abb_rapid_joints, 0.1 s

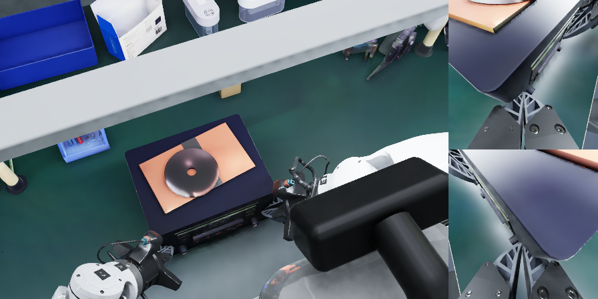R joints -34 -25 -19 -128 63 22 -21, 270 -62 65, 35 52 -78, 82 -58 -2, 0. L joints 129 -47 -94 -127 -7 34 -39, 268 165 72, 37 -52 -77, -80 -60 2, 0. Camera -8 152 951, 45 -18 -87, -37 -93 0
T_ROB_R: MoveAbsJ [-34.1,-24.9,-18.9,-127.8,62.8,21.8,-20.6], vmax, fine, tool0;
T_ROB_R: g_MoveTo 0.0;
T_ROB_L: MoveAbsJ [128.8,-46.6,-94.2,-126.7,-7.5,34.1,-39.0], vmax, fine, tool0;
T_ROB_L: g_MoveTo 0.0;

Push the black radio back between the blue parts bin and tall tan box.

T_ROB_R: MoveAbsJ [-32.8,-24.7,-17.7,-127.7,63.4,22.3,-20.3], vmax, fine, tool0;
T_ROB_L: MoveAbsJ [127.1,-46.3,-94.1,-126.5,-7.4,35.0,-39.2], vmax, fine, tool0;
T_ROB_L: g_MoveTo 0.3;
